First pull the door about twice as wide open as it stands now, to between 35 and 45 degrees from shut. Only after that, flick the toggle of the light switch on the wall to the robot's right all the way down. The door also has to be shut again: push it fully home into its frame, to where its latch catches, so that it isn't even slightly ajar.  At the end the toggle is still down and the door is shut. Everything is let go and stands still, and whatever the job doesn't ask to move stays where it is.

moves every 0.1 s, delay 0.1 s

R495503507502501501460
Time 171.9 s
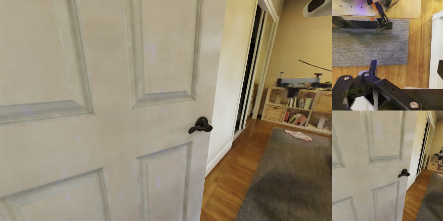C518 R586511303511595471434485426087e684423269

R491506514503502501460
R483511525506504503460
R478515535508506503460
R480514534508506502460
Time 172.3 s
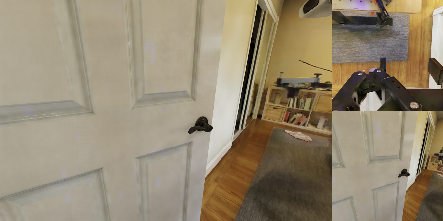C518 R582513307507596474433485427055e682422270

R478515536508506502460
R476515538509507502460
R473515541510508503464
R478512533509506501474
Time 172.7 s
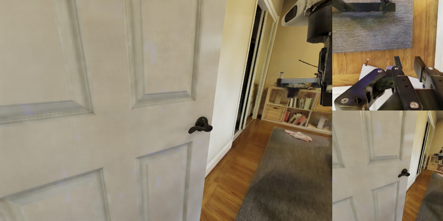C518 R577517316502598480430487429021e677421273

R478512533509506501484
R476513535509507502494
R473514540510508503500
R478512533508506502500
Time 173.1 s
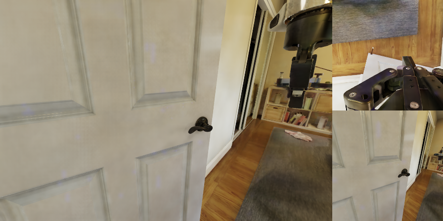C518 R570521325498599488427491432000e671420276

R478513534508506502500
R475513536509507502500
R473514540510508503500
R477512533508506502500
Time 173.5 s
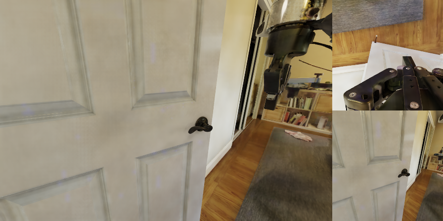C518 R564525335494600496424493436000e665419280

R477513533508506502500
R475514536508507502500
R472515540509508503500
R477513533507506502500
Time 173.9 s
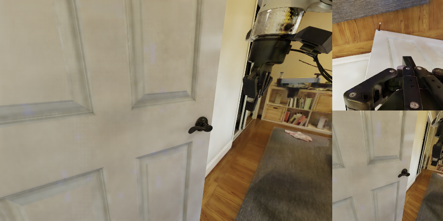C518 R557528344491600505420496440000e659419285

R476514533508506503500
R474514535508507503500
R472515539509507504500
R477512532507506503500
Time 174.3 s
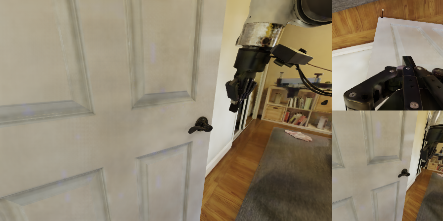C518 R551532354489598513417498444000e652420291

R476513532507506503500
R477512531507506503500
R477511530507506503500
R479511527506505503500
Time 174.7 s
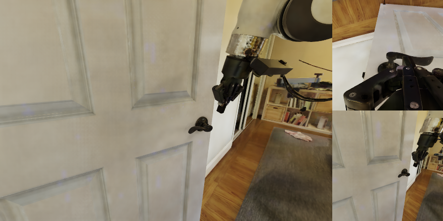C518 R545536363487597521415500448000e646422297

R484509521504504503500
R487507519504504502500
R489505517503504502500
R491504516503503502500
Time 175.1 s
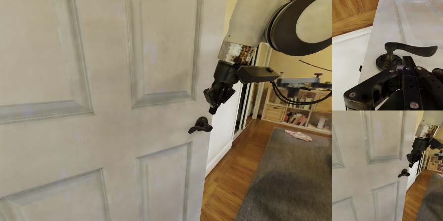C518 R540539368486596525413500451000e642424301

R492503515503503502500
R493504514503503502500
R493504513503503501500
R493504512503503501500
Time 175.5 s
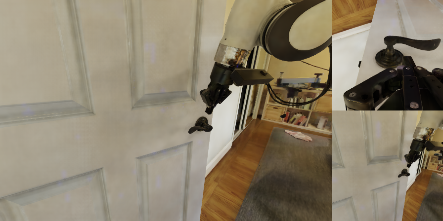C518 R538540371485595528412500452000e640425303

R494503510502502501500
R495502508
R497501506
R498500504
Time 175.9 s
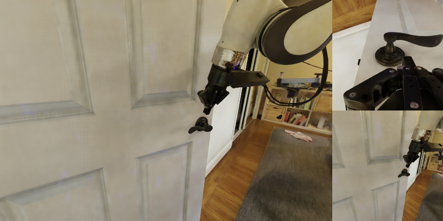C518 R537541373485595529411500454000e639426305

R498500503
R498500503
R499500503
R499500502
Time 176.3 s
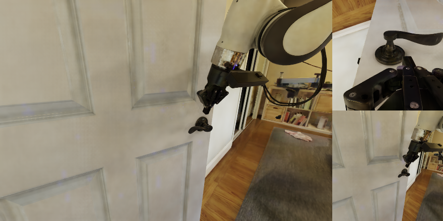C518 R537540373485594530411500454000e639426305

hold
hold
hold
hold
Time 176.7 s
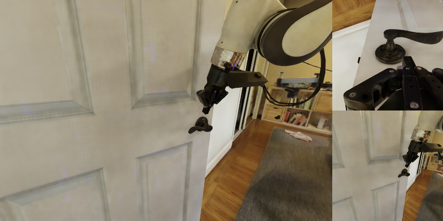C518 R536540374485594530411500454000e638426305

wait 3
R496506501
R491513503
R484523505
R478531507
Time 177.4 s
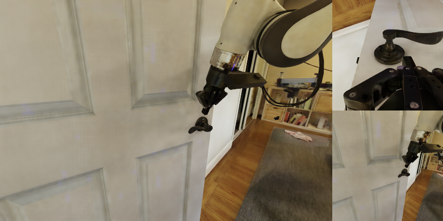C518 R535542374485594530411500454000e636427307

R479535507
R482535507
R487533506
R491530506
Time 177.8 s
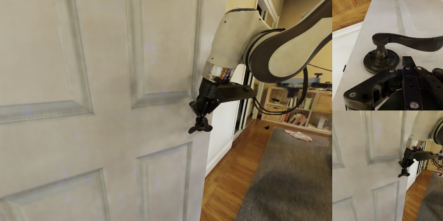C518 R531551375485594530411500454000e631431311

R496522500
R500514495
R504506487500502501500
R508501481501503501500
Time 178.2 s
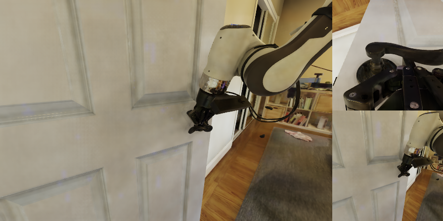C518 R530559375485594530411500454000e627434314

R515499470500505500500
R521498458500507500500
R525496448499508500500
R528494442500508500500
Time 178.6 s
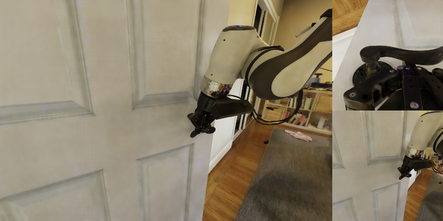C518 R530560370486594531409500459000e627433312

R530494441499508500500
R531494442500508499500
R532494445500508499500
R532493448500509498500
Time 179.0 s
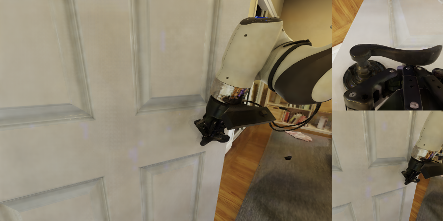C518 R534560354487594532406498466000e630429305

R528492464500507498500
R527492464501507498500
R525492463501508498500
R525492458501509498500
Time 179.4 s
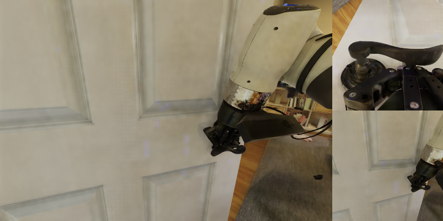C518 R539561341489594532404498473000e633426299

R522492467501506498500
R521492465501506498500
R521493466501506498500
R520493467501506498500
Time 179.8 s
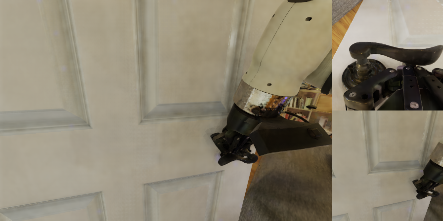C518 R541560332491594532402498478000e635425296

R519493470501506498500
R518493478501505498500
R517493483501504498500
R516494486501504498500
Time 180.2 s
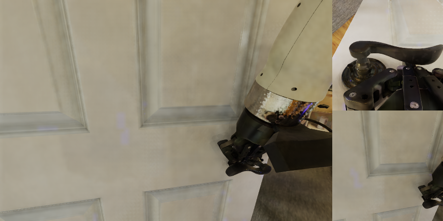C518 R542560323493594533402499482000e637424293

R516494487501503498500
R516494488500503498500
R515494487500503498500
R515494487500503498500
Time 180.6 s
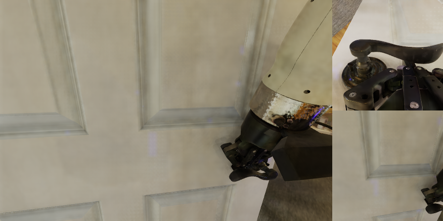C518 R543560321493594533401499484000e637424292

R515494486500504498500
R515494489500503498500
R515494492500503498500
R514494493
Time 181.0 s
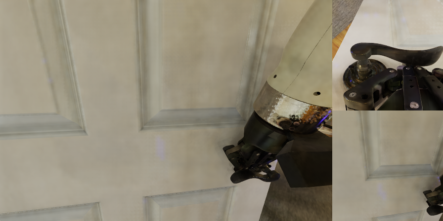C518 R543560318494594534401499486000e637424292

R514494495
R514494495
R514494495
R512494496
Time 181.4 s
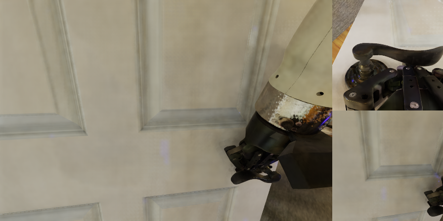C518 R544560318495594534401499487000e638424291

R508496497
R505498499
R502500501
R499501503
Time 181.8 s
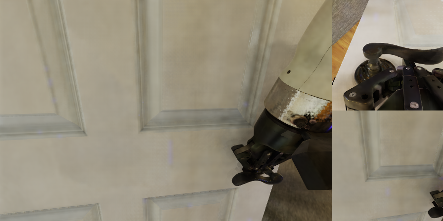C518 R547558316496594534401500488000e641423290

R498501503
R497501503
R497501501
R497501500
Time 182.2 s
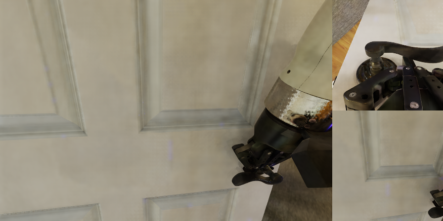C518 R548558317496594534401500488000e641423290

R496501500
R497501500
R497501500
R497501500
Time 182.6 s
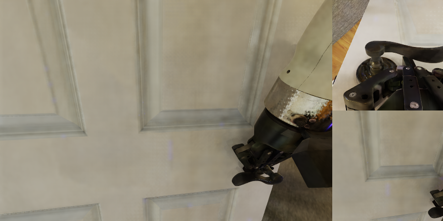C518 R548558317496594534401501488000e641422290

R498493500
R500485500500499501500
R506471494
R513459490
R529452487500497499500
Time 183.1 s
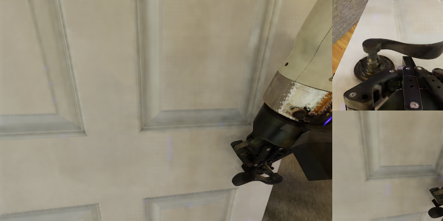C518 R546554316496595532401500487000e645422288

R543450486499494499500
R554457489497491499500
R560464493497490499500
R562470496496489499500
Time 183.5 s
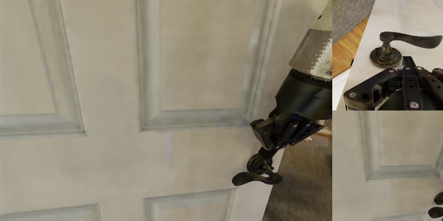C518 R554543313495595529402501481000e658419283

R549479498497492499500
R547481497496491499500
R548481496495491499500
R551479496494490499500
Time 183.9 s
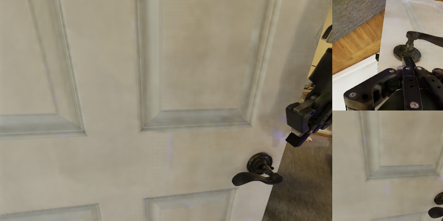C518 R566536313495596526404502472000e676420279

R543482496495492500500
R543480498495492500500
R544479501495492500500
R547477504495492500500
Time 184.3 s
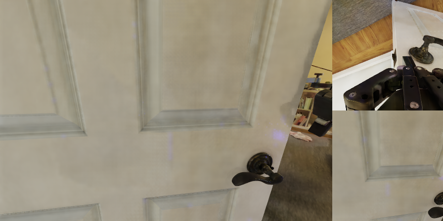C518 R577530314495598521407503464000e690424277

R538482502496493501500
R539477514498495502500
R541472526500497502500
R535472538503500502500
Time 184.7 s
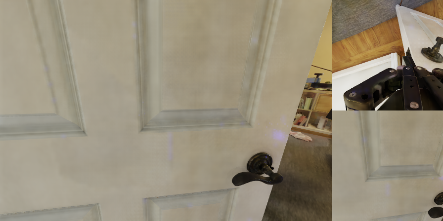C518 R588523318495598517409502458000e704430275

R527474547506503503500
R520478549508505502500
R514486537507505501500
R508487539507506501500
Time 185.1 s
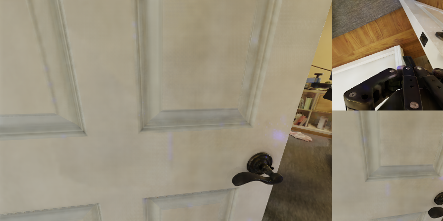C518 R595515331492597523408502461000e710434270

R504486542508507501500
R502483549509508502500
R500487542507507502500
R498488544507508502500
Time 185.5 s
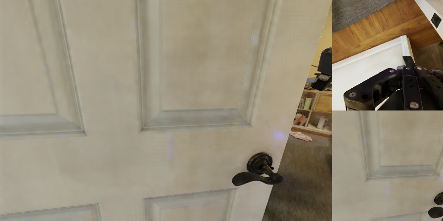C518 R596511341492595530406503466000e708434267

R497488547508508502500
R497486552509509502500
R497489544508509502500
R497489545508509502500
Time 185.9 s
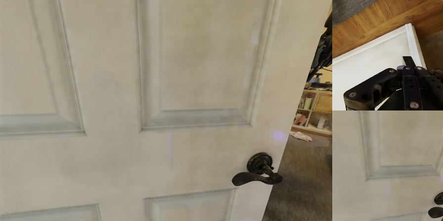C518 R596507353493593536404503472000e703431266

R496488547509510502500e477486512
R496486552509511502500
R496489543507509502500
R496489544508509502500
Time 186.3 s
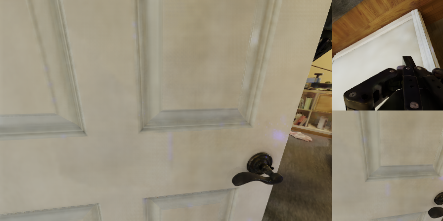C518 R596503364494590543402504479000e698428267

R496487547509509503500
R496485552510510503500
R497488543508508503500
R496487544508507503500
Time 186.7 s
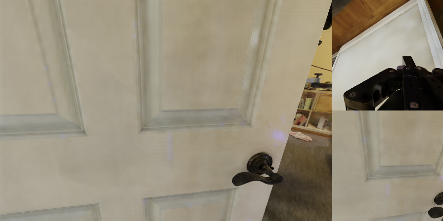C518 R596499374495587550401503485000e693426268

R495486546509506503500
R496482551510506504500
R496486543508506503500
R496485543508505503500
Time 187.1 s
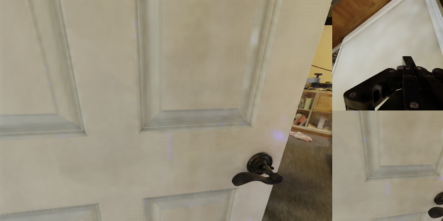C518 R596494385496583556401502489000e687424271

R495483545509504503500
R494480549511503504500
R495485541509502503500
R494479549511501504500
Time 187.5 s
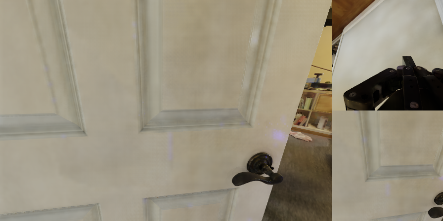C518 R595488397495577563400501492000e682422274

R493473558513500504500
R492464568516497505500
R492460574517495505500
R490458575518493505500
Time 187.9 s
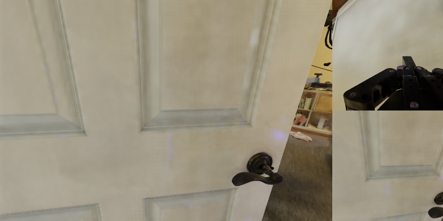C518 R594479410491569571401498489000e678420278

R489457574518491504500
R488456573518490503500
R487456572518489503500
R487456573519488502500
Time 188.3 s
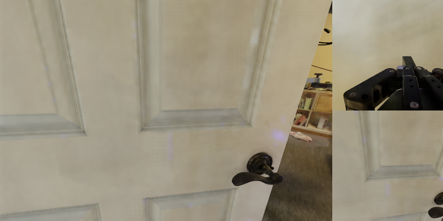C518 R592465430481555581402495480000e671419286

R486457573519488502500
R486459571519488501500
R485461569518489501500
R485467560516490500500
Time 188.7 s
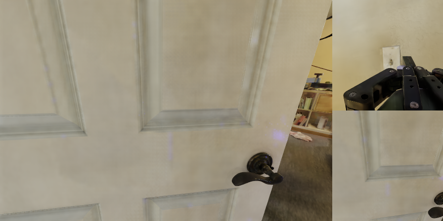C518 R591451449470538587405495469000e664420298

R485473552513491500500
R487484535509494500500
R489493521505495500500
R490499510502497499500
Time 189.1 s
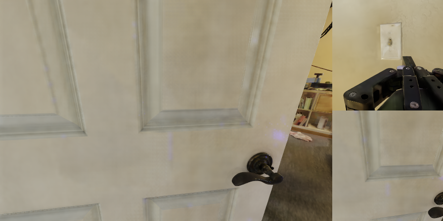C518 R589442463464527589407499463000e657423308

R492501504501497499500
R493502502
R495503501
R496504501
